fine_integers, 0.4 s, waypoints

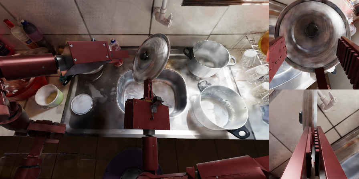R 569 -41 300, 100 2 2, 3 -78 -63, 2. L 623 58 375, 48 -73 -48, -21 -63 75, 53. Base. Camera 388 -3 696, 37 2 -93, 4 -100 -1
56864,-4101,30041,-18066,6146,-18288,225,62320,5760,37544,21411,372,6820,5313,0,0,0

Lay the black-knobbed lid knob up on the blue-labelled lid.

56942,-4138,30145,-17990,6222,-18279,0,66499,471,34010,21387,456,6819,5351,-9,-4,2
